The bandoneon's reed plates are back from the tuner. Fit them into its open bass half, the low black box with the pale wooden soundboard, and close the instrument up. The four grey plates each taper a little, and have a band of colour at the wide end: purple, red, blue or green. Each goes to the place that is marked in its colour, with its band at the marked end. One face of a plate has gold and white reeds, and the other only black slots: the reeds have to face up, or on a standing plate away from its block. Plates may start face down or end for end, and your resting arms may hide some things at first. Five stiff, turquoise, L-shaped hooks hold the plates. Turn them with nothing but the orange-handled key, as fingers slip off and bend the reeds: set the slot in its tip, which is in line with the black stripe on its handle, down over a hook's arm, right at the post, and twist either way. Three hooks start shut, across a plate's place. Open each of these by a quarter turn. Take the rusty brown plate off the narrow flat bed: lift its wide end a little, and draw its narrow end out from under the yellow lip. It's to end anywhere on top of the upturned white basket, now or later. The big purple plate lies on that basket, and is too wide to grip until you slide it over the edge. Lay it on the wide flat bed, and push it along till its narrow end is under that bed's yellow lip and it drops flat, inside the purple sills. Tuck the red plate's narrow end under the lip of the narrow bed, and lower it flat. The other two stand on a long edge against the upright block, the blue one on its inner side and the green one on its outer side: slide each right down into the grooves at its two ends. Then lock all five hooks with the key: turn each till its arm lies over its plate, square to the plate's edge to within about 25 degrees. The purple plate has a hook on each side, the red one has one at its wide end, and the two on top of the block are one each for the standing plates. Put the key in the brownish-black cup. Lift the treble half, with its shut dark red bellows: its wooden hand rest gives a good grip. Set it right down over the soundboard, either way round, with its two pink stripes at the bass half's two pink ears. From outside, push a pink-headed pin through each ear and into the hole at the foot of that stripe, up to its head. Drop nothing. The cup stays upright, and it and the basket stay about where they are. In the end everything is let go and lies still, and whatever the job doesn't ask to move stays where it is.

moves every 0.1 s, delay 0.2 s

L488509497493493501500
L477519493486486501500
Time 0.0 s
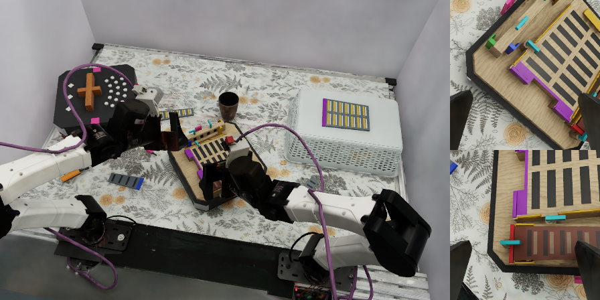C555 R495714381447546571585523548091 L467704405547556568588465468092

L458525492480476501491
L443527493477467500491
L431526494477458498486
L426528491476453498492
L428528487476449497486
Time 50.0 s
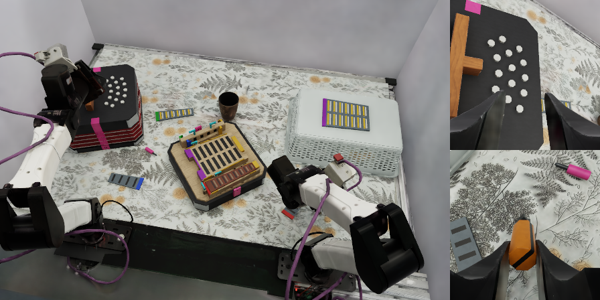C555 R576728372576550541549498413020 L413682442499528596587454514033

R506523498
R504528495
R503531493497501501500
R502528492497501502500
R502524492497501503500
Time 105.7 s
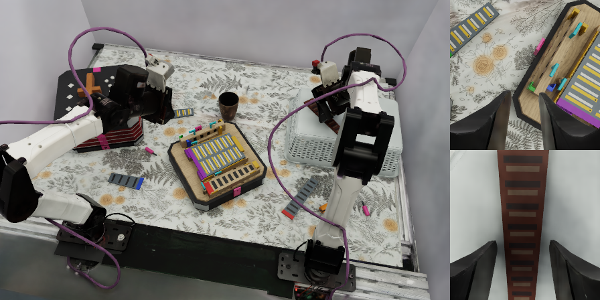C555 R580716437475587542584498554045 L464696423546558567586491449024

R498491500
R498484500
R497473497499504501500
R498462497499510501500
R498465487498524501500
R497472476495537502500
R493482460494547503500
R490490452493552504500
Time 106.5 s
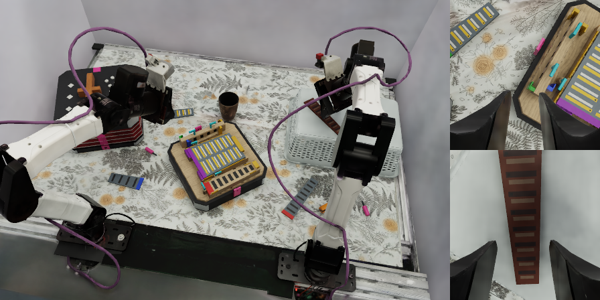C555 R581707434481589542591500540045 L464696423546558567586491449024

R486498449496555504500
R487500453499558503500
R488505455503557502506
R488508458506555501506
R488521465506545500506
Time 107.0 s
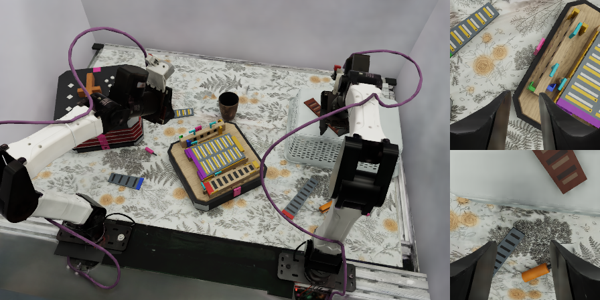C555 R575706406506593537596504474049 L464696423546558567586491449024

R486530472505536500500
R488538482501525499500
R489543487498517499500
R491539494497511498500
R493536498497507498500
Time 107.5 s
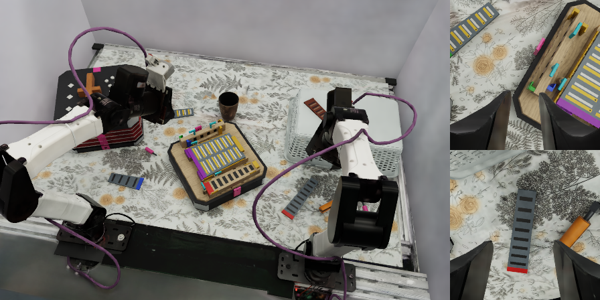C555 R570719390518594529582502443052 L464696423546558567586491449024

R495527503499505498500
R497522507500504498500
R499515508500503497500
R499510509500502497500
R500507509
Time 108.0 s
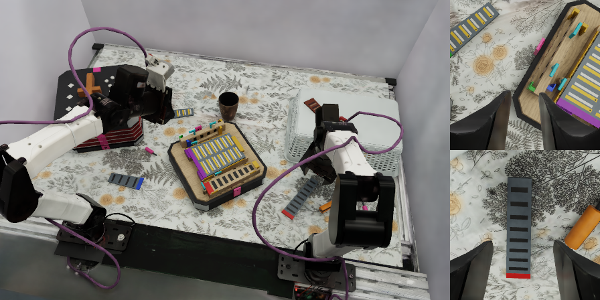C555 R568726388519595526579501439052 L464696423546558567586491449024

R500507508
R501507507
R500507507
R500505506
R500502504
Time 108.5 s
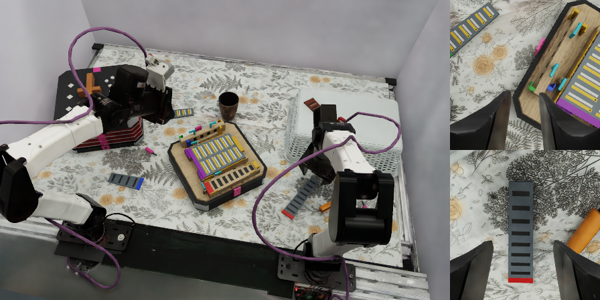C555 R568727389520595525579500438052 L464696423546558567586491449024

R501500503
R501499502
hold
hold
hold
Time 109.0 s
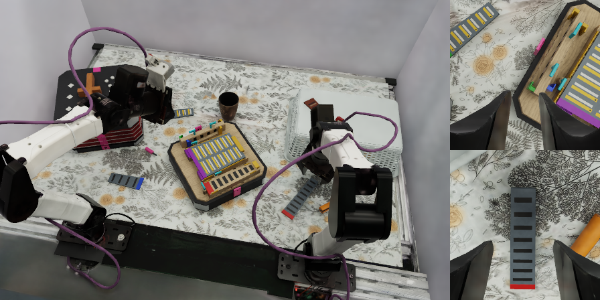C555 R568728390522594526579499438052 L464696423546558567586491449024

R499507500
R499514500
R499522500
R499526498
R499524499
R499519501
R499514502
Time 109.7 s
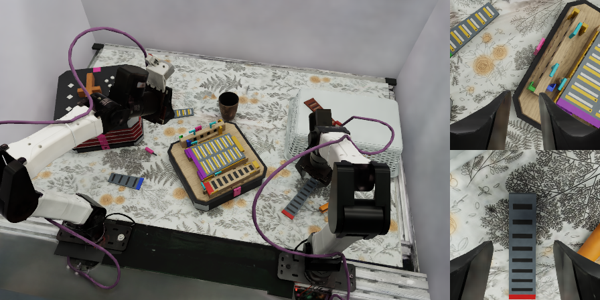C555 R568735389522595524578498438052 L464696423546558567586491449024

R499513501
R499512500
R499513499
R499511498
R500509498
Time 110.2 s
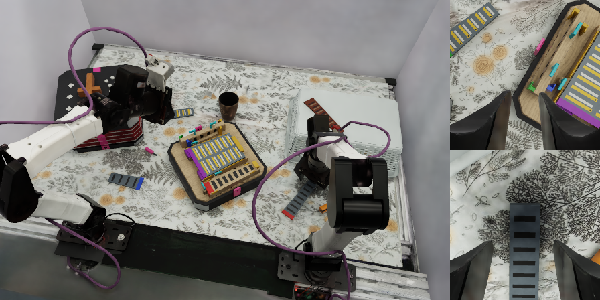C555 R568739390522594526579499438052 L464696423546558567586491449024

R500508498
R500506497
R500505496
R500504496
R500504496
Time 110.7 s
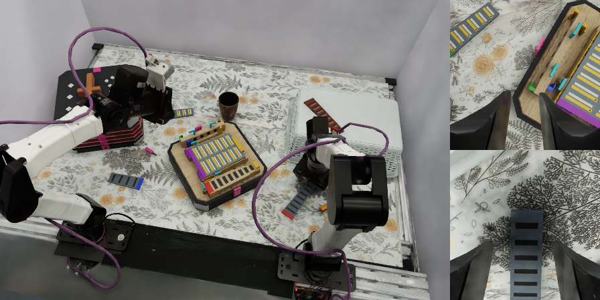C555 R568741391522594526579499438052 L464696423546558567586491449024

R500504496
R500503496
R500502497
hold
hold
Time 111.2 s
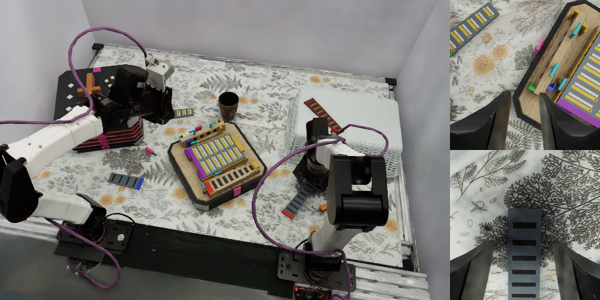C555 R568742390522594526579499438052 L464696423546558567586491449024

hold
R500500499500500500460
R500500499500500500460
R500500500500500500460
R500500500500500501472
R500500500500500501472
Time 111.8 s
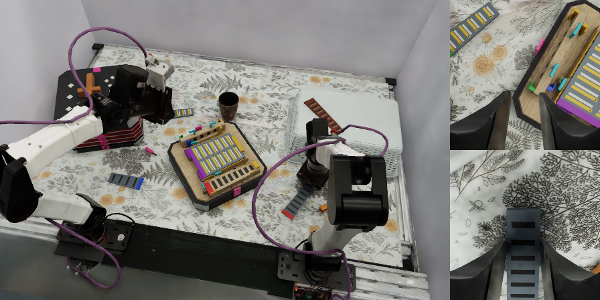C555 R568742390522594525579499438028 L464696423546558567586491449024

R500500500500500500472
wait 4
R500496500 L512492496495497489500
R500492500 L524484493490494478500
R498478496500500502490 L540470488484492467506
R496464491499501503490 L554456484481493458506
R489454480501502507490 L564442478478495453512
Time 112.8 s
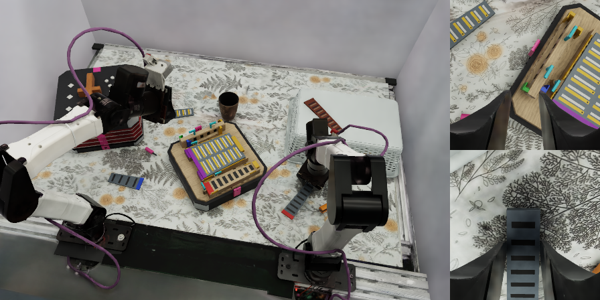C555 R568742389522594525579498438028 L467695422548557567587478456025

R481449473504504511490 L567430475476496450508
R474455462506506515490 L564423470473498450513
R470462455507507518490 L561421466470500450508
R464463458509508523490 L555421463468503453511
R459462463511509527490 L550421460466506455506
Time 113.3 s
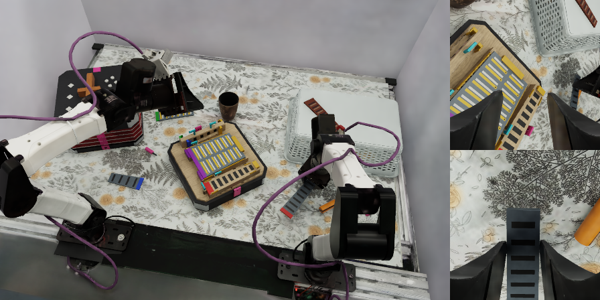C555 R563725382514593533576511436028 L488676414571542557564428474043

R453448478516508532490 L543422460467508459506
R450438489520507536490 L537424459468510463500
R448424499522505539490 L529431461472510468500
R448409508525502540490 L523438464475510473500
R451399512525499540490 L516448469480510478500
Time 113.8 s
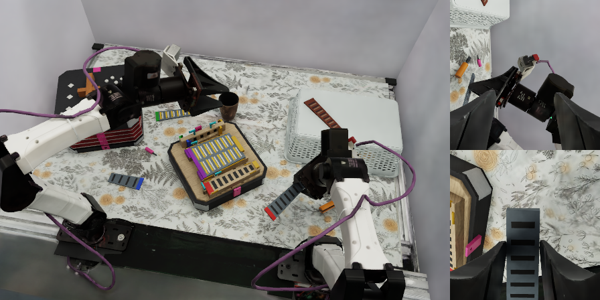C555 R550708374489584553561548437028 L504654401588524541524403503050

R453397512525496539490 L513454474484509483500
R455396513524492538490 L509462479489508486500
R457394514525489537490 L507467481492507489500
R460392515524486534490 L504475485495506492500
R463391516525484532490 L503479488498505494500
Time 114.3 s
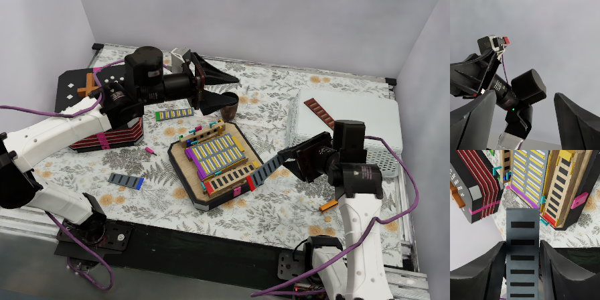C555 R534674378456553572530585456028 L509642394594514531507403522050

R469403521522484527490 L502481491499504495500
R474415523520484523490 L502483492500503495500
R480431525517485518490 L502483492501503495500
R483441526515486514490 L502483491501504495500
R486454527512488511490 L501485493501503496500
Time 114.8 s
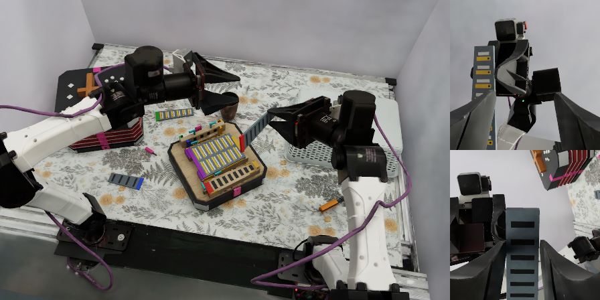C555 R526652389437529572510595471028 L509641394594513530506403525050

R489461526510490508490 L500489495501502497500
R490464519510491506490 L500495497
R491466512510492505490
R491468502510493504490
R492470495510494503490
